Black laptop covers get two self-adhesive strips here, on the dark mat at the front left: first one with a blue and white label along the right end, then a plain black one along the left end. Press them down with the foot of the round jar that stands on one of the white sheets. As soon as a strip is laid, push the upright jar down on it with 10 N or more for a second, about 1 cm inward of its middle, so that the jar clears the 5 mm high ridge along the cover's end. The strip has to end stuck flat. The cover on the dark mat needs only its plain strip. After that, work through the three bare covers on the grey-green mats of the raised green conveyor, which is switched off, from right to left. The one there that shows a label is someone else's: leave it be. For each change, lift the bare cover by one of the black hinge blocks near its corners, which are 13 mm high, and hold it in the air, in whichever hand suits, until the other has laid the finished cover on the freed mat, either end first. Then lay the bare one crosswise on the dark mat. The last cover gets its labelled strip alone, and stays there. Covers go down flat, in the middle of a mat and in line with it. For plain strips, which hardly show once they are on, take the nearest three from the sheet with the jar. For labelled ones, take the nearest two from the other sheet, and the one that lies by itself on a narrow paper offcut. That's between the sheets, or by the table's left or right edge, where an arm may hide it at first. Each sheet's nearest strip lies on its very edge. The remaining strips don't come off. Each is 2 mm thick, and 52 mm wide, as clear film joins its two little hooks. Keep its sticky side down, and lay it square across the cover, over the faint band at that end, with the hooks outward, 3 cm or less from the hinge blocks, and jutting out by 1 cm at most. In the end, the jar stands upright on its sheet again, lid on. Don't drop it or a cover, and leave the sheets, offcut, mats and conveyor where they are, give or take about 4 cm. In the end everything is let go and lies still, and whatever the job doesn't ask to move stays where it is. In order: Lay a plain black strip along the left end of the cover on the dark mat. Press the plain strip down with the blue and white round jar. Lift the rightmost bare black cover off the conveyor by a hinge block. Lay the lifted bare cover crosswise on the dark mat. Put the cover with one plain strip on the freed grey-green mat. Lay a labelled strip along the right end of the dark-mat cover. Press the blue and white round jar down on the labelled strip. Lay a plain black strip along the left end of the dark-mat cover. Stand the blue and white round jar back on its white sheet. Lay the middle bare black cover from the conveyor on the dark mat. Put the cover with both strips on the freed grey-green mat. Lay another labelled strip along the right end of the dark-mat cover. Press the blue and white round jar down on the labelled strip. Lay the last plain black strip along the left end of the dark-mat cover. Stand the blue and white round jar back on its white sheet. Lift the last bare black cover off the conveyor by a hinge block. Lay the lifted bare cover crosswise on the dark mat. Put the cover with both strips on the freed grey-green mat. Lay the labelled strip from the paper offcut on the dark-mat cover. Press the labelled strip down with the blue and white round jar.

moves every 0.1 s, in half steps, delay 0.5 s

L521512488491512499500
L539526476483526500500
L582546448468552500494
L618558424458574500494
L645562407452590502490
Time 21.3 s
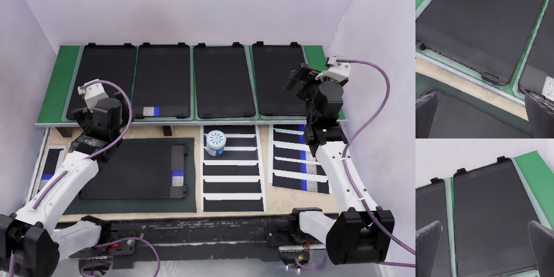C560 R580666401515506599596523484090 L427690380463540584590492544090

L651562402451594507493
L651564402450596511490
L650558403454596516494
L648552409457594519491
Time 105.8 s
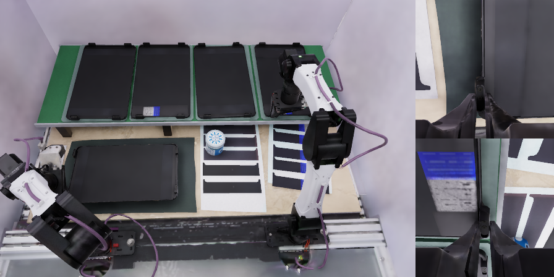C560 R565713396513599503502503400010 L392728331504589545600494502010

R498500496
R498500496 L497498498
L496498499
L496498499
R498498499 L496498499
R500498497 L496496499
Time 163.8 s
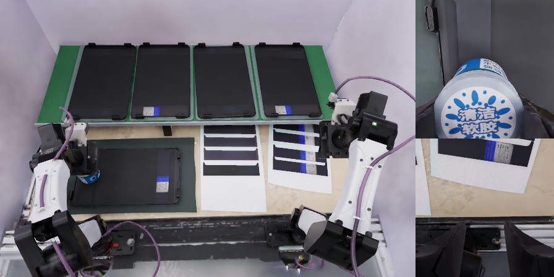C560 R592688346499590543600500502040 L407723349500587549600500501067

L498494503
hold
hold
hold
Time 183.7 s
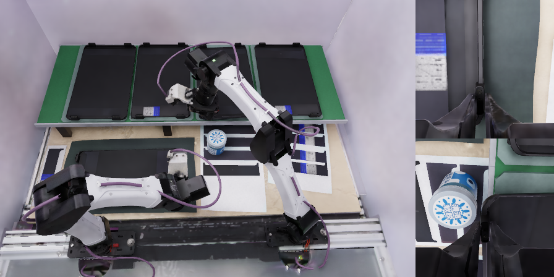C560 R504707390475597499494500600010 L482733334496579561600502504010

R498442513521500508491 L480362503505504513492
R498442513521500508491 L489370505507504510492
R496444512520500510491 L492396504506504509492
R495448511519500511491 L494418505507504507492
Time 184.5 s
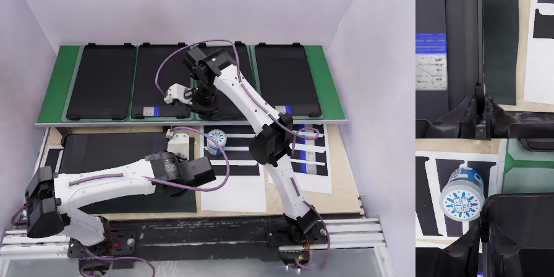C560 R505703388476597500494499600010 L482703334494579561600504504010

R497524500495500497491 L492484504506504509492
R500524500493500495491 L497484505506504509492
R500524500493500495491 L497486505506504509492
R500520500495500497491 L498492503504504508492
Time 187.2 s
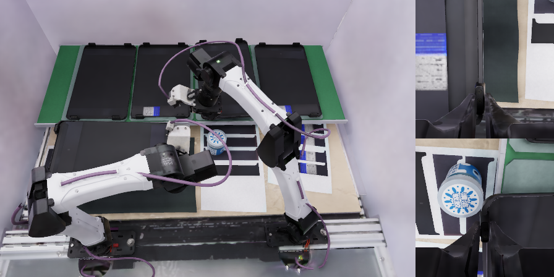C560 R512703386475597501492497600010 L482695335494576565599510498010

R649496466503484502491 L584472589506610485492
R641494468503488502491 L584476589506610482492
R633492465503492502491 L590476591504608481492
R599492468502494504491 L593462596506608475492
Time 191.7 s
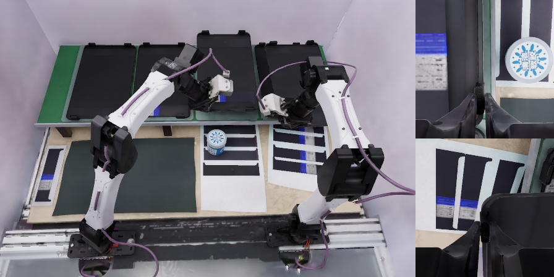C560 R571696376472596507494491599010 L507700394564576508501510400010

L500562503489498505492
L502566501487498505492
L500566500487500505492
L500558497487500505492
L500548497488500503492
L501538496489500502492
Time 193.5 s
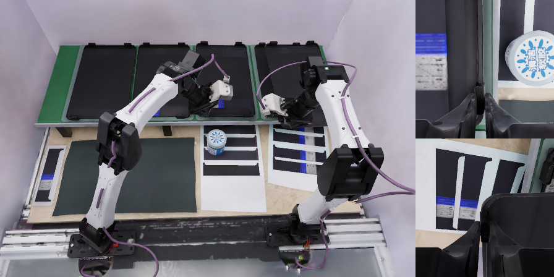C560 R572696377472596507494491599010 L507710395561579504502504400010

L500508490
L500506490
L499506492
L499506492
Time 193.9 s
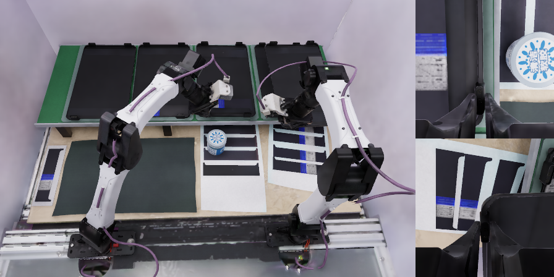C560 R572696377472596507494491599010 L507711396562578504501503400010

L497506493
L497506493
L496506495
L496506495
L496504495
L496502495
L496502495
L496502495
L496502495
L496502495
L496502495
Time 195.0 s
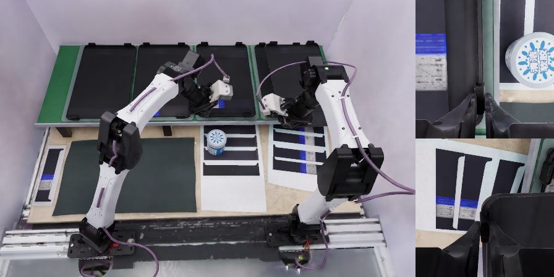C560 R572696377472596507494491599010 L507711396562578503501503400010

L497502498
hold
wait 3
L500500500
L500498500
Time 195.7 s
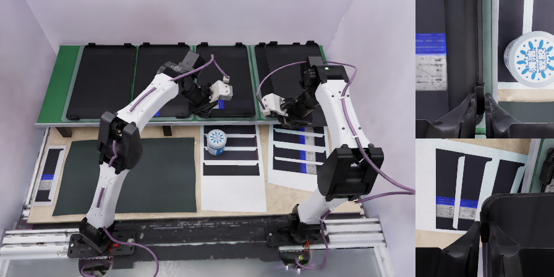C560 R572696377472596507494491599010 L507711395562579502501502400010

L501498498
L502496501
L502496501501500498514
L502496501501500498511
L502494504501500498509
L506488509507502497500
L506478512508502496506
L508468513508502496506
R487502493500492500491 L507448515511502495513
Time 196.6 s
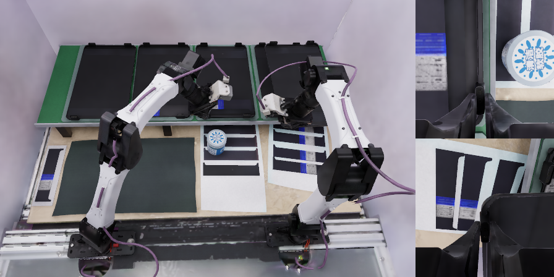C560 R572696377472596507494491599010 L506711394561579501502499400021

R477502488500484500491 L508436516513502492509
R442502468500464500491 L505422511514502490507
R410502450500444500491 L501412508517500490500
R378502430500426500491 L490406507520488485507
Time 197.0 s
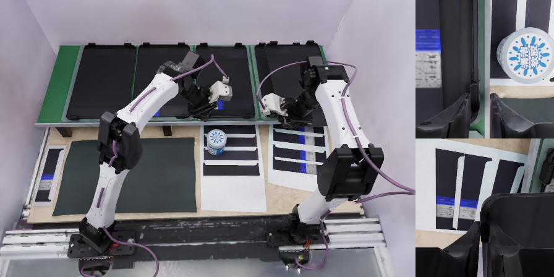C560 R572696377472596507494491599010 L506710393561580500503498400025

R365502414500418500491 L480400510524476480507
R367500405498416499491 L444402492521458478519
R370502403496416499491 L419390486525444476515
R375506403494416498491 L383396471525432479528
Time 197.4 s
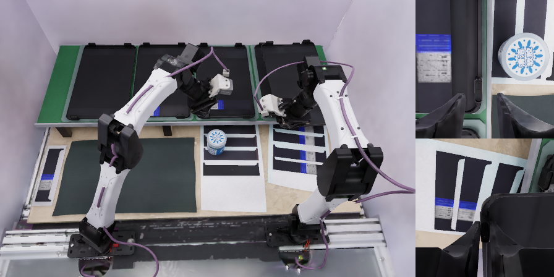C560 R566697376471596505484490598010 L506701394562578502503501400034

R379506404495416497491 L365402465526424481519
R377506410495416497491 L358416455524420483531
R373506417495416497491 L353426451522418486519
R371510423495422497491 L351434447521418488513
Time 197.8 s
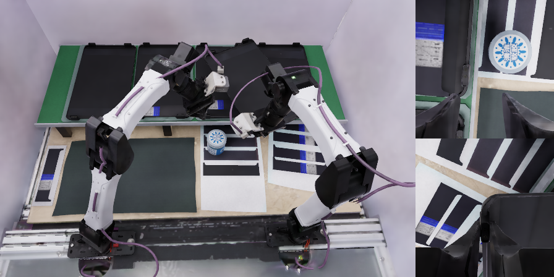C560 R542696366471596495445488583010 L499696386564576509517496402054

R372514421495428497491 L349440446520420490500
R374522418497436498491 L349444444520422492500
R374526415498440499491 L348450438519424494500
R380542427500448503491 L357452442520430497500
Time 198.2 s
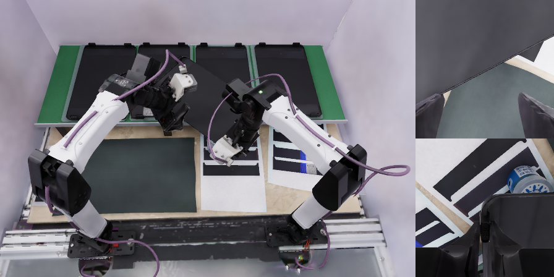C560 R521696353476596483416488552010 L477685373561572533551497414089

R383552441503454507491 L366456446520436497500
R408580464503468507491 L397466468517450500500
R427600482503478510491 L424476485515464503500
R459614488502484504491 L459490503510480507500
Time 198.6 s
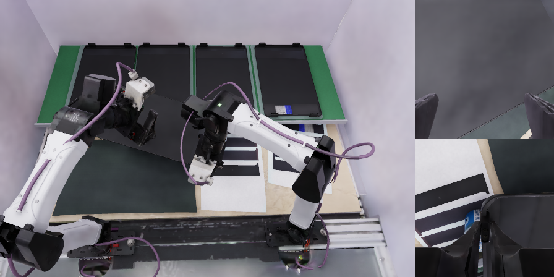C560 R501698343483596477404488524010 L457677362549566556577497436090

R486628485498488496491 L476496513507490507500
R501612481496490492491 L483496517509494509500
R506590477494490491491 L483494520510494507500
R507554480496492495491 L483492520511494508500
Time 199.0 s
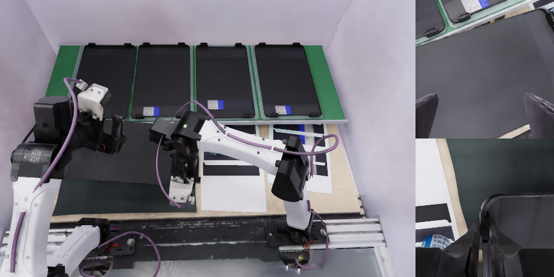C560 R482708334486596475401486502010 L437668350530558576594497465090

R503528482497492498491 L483492520511494508500
R506518482497492498491 L486490520510496507500
R510516480495492497491 L489488519511498505500
R512516479496492495491 L492488514509498504500
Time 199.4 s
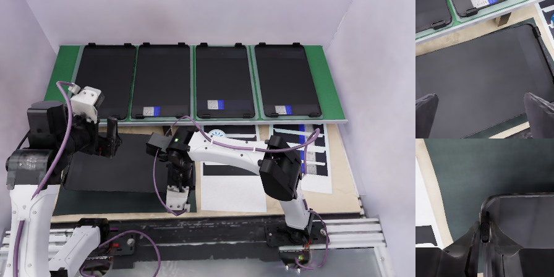C560 R482725334490596473401490501010 L436669349529559575594496466090

R513516478496492495491 L497492510508500503500
R512516479496494495491 L499496504
R510510485496496495491
R505504493
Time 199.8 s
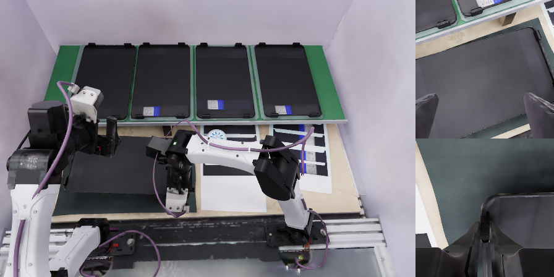C560 R481726334489596474401488500010 L435669351526559577595498469090

hold
L504502498
L504502498
hold
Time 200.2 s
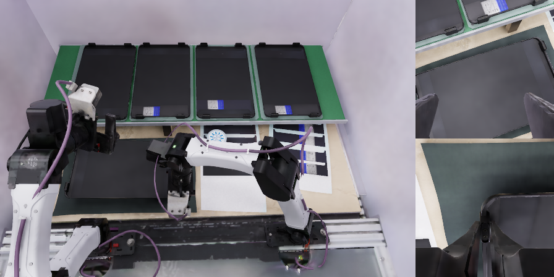C560 R482728332491596473401490498010 L434668352524557579595501470090

hold
R503504500
R503510500
R503522500496500495491
R503534500496500492491
R502542501496500492491
R499538502496500492491
R498526503497500493491
R495516504
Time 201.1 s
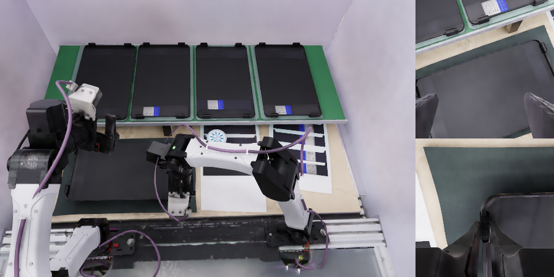C560 R482729332492596472400491497010 L434668352524557579595501470090

R492510504500500497491
R494508505
R494504505
R494500505
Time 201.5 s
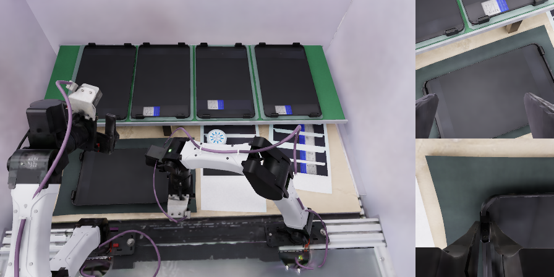C560 R483735331498595470400497497010 L434668352524557579595501470090

R494500505
R494500505
R494500505
R495500504
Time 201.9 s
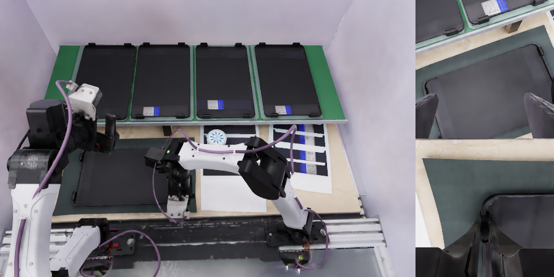C560 R483737331499595469400498496010 L434668352524557579595501470090

R495500504
R496500502
R496500502
R496500502
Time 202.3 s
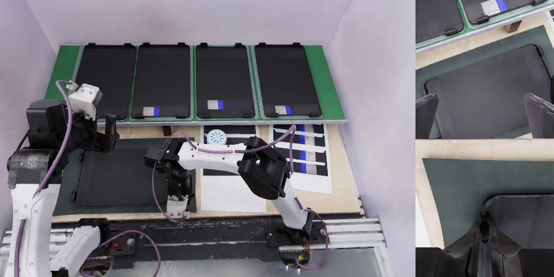C560 R483737331500595469400498496010 L434668352525557579595501470090

R496500502
R496500502
R496500502
R496500502
R496500502
R498500503
R499498502
R499498502500500500491
R500496500
R500496500500500500521
R500496500500500500521
R500492500500500500519
R516490494497500493500
R517480493497500493500
R517470493497500493500
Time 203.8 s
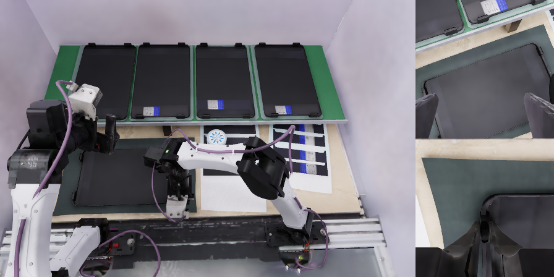C560 R483737331500595469400499496010 L434668352525557578595501470090

R517448493497500493500
R520430492497500493500
R533412494499506492500
R548402498499512492500
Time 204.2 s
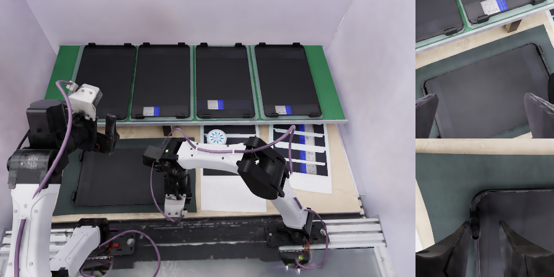C560 R480736332496595470400495496030 L434668352525557578595501470090

R587416513503536495513 L504506508498490499500
R622428526510558497513 L510512514498478499500
R675454534510576493519 L542528527495466497500
R699480539513586489510 L566536542495456497500
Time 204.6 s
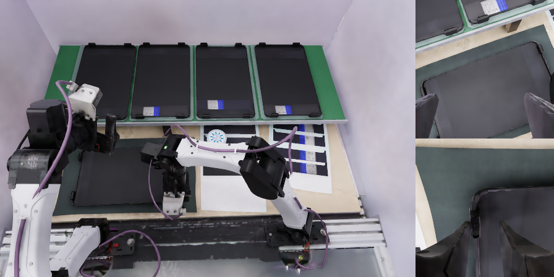C560 R479730333496595470400495496030 L434668352525557578595501470090

R710504537510586485516 L603552549491458496500
R712514533510584483510 L623566556486458495500
R709516531508582481517 L634576554485460497500
R706516529508580481510 L642578549485462497500
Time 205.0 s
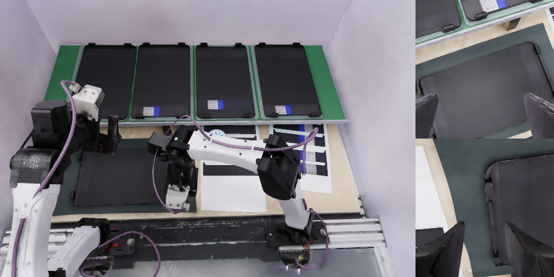C560 R490720337489596475402493516045 L438671352523560577596499472090

R705518526507578480508 L644570546485464497500
R703520522505576479500 L648554544489466495500
R701520521503576478500 L651544546491468496500
R700522520501574478500 L650552541487470498500
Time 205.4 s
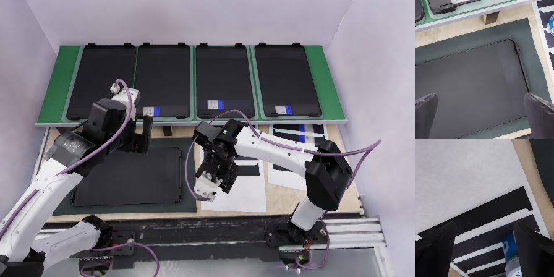C560 R521721344484598486417495555063 L460685356517571568598497478090

R695526519501574478500 L644558539487474501500
R694530518500572480500 L638562537487478505500
R678542509496568482500 L611552530492484504500
R665556500490564483500 L590538525495488504500
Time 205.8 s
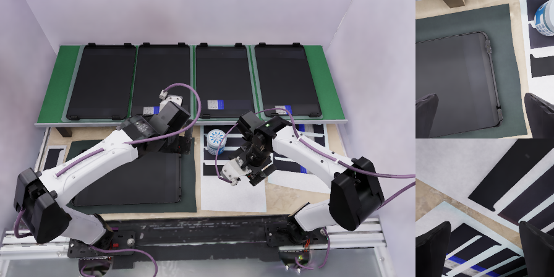C560 R551722353485599498447494585071 L484701361508581558599498489090

R621560486484546488500 L545516513499490504500
R585554477481532492500 L520494507503494502500
R541534473486516495500 L503486500503496502500
R516518474488506496500 L500484497
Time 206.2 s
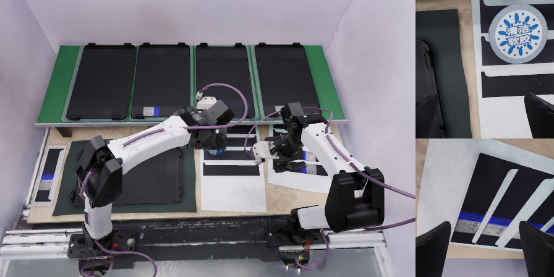C560 R578723360492599507484491598071 L505712367503586550600498497090

R503508472490502497500 L498482499
R500508468488500499500 L500482500
R502508467488500499500 L500484500
R502508467488500499500 L499488502
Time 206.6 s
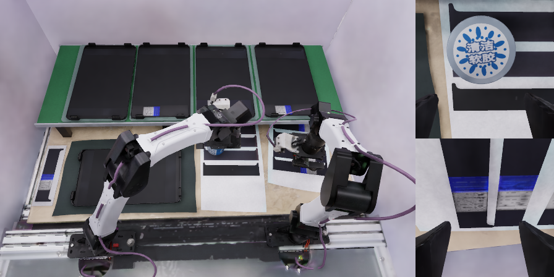C560 R598731363498600505512495599071 L514718369501588548600498501090

R500508468488500499500 L496494502
R499508470490500500500 L497496505
R499506474490500500500 L499496504
R498502482494500501500 L500496503
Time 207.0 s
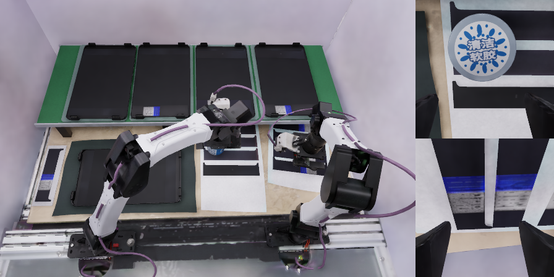C560 R598731363499600506512494599071 L514716369501588548600498501090

R499500492
hold
hold
R499496504
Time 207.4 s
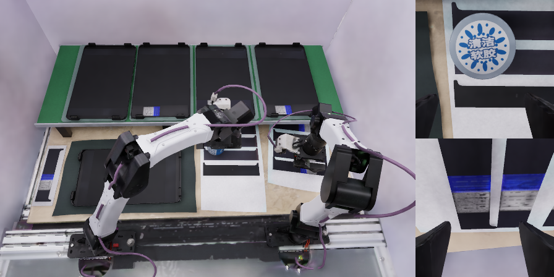C560 R599732361499600503513497599071 L514716369500587549600500501090

R499496504
R499496504
R500496503
hold
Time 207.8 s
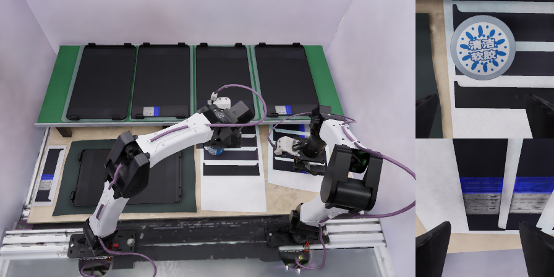C560 R599733359499600500513500599071 L514716369500587549600500502090

hold
hold
hold
R499504502 L500506503
R499510502 L501510506
